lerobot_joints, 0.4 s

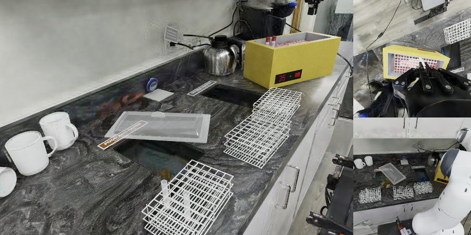R joints -15 8 -23 -100 4 108 -27, 485 -358 283, 0 -1 -100, 22 97 -1, 12. Camera 105 671 414, 66 -57 -49, -68 -73 -7
{"j1.pos": -15.1, "j2.pos": 7.8, "j3.pos": -23.0, "j4.pos": -100.4, "j5.pos": 4.0, "j6.pos": 108.1, "j7.pos": -27.0, "grip.pos": 13}

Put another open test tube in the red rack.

{"j1.pos": -20.0, "j2.pos": 21.9, "j3.pos": -24.2, "j4.pos": -88.6, "j5.pos": 10.4, "j6.pos": 108.4, "j7.pos": -24.8, "grip.pos": 0}
